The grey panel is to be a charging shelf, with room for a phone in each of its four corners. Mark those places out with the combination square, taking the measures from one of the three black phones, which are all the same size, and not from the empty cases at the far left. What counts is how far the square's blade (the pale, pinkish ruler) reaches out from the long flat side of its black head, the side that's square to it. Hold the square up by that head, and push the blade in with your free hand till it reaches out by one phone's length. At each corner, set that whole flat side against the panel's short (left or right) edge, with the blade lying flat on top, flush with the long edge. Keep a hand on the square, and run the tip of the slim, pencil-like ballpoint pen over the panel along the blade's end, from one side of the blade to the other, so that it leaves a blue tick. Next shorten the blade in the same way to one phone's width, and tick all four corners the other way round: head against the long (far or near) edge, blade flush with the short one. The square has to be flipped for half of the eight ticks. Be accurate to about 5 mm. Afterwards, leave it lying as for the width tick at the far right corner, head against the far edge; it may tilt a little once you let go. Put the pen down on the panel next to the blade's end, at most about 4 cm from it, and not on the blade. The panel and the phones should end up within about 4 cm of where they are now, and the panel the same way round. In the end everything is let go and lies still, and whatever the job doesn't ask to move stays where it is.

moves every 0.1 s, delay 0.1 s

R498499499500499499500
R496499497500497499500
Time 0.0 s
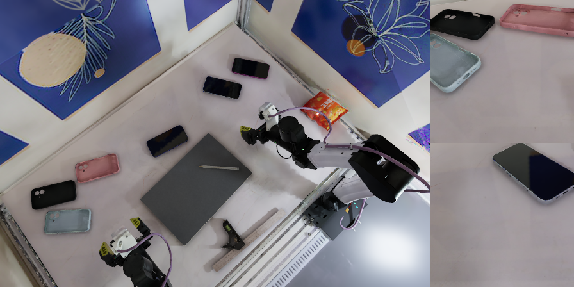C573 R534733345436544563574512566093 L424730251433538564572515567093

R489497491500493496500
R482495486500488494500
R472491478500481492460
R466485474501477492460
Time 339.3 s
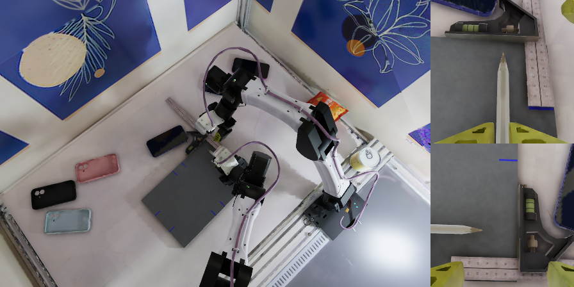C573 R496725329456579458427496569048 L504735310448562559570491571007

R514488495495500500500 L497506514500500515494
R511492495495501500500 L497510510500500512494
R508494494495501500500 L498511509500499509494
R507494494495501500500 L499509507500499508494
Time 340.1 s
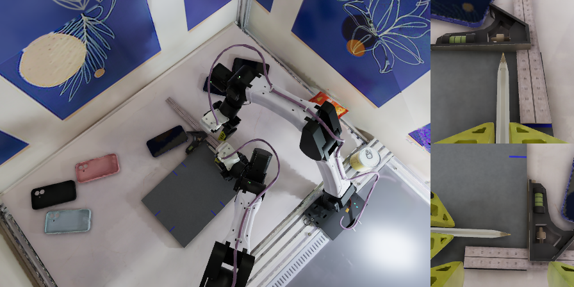C573 R500723328457579457427498569048 L504739314444557560572497570007

R500497496497500501500 L498510505500498506494
R499499497 L498508504500498506494
R498500498 L498507504500498506494
L497505503500498506494
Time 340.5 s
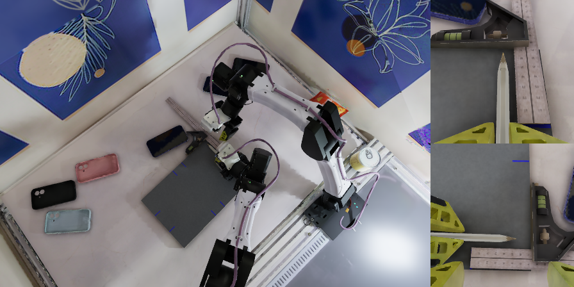C573 R501721328456578455428499569048 L504740315444557560572497570007

L497504503500498506494
L498504503500499505494
L498504503500499505494
L499504502500499504494
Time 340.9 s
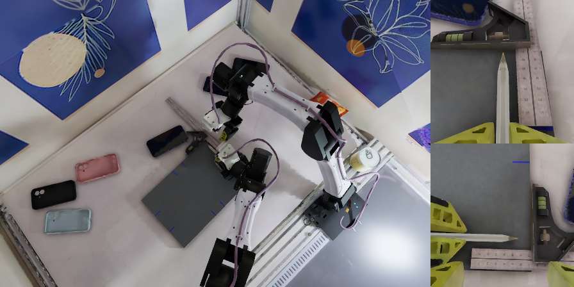C573 R501721328456577455428499569048 L503740315442555560571498570007

L500504501499500503494
L501503500
L502503500
L503502500
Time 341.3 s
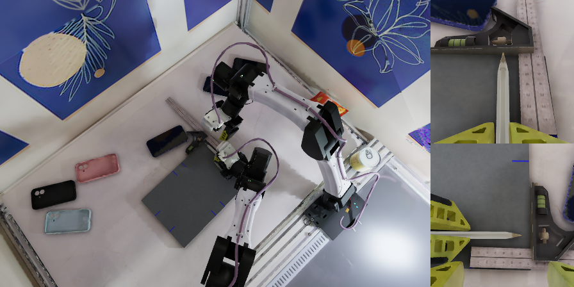C573 R501721328456577455428499569048 L503741316440553559570499572007

L503502500
L503502499
L503502499
L502503499
L502502499
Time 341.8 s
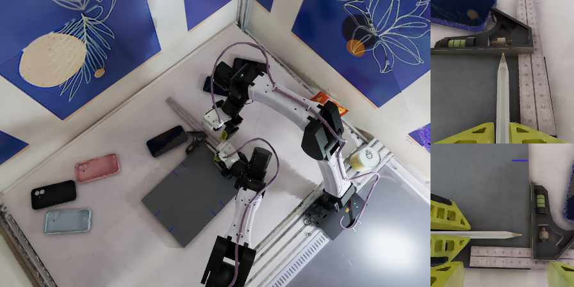C573 R501721328456578455428499569048 L503741316439553559570500572007

L502502499
R499502499 L502502499
R500503499
R501504500 L496499499
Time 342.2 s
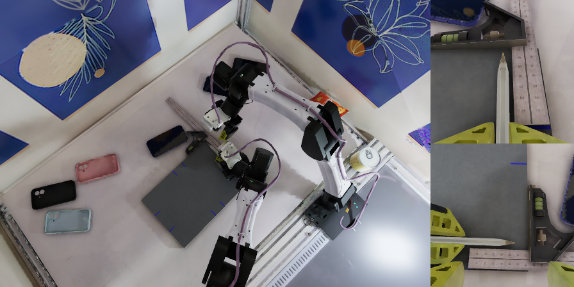C573 R500720328455577455427498569048 L505742316441554560572501569007

R502504501 L494499500
R502504501 L494499499
R505503503 L495499499
R507501506 L496499499
R517498514 L497499499
R526494521 L497499499
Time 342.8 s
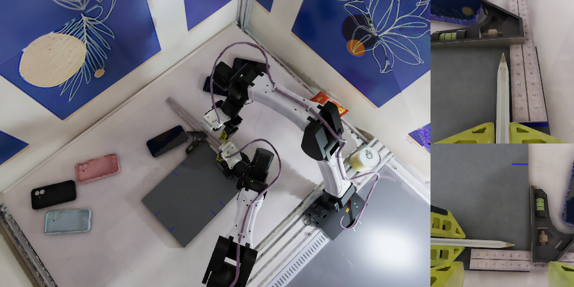C573 R501720328456577455427499569048 L505742316441554560572501569007

R523494521 L497499499
R524494520 L496499499
R522495515 L495500499
R522495514 L495501499
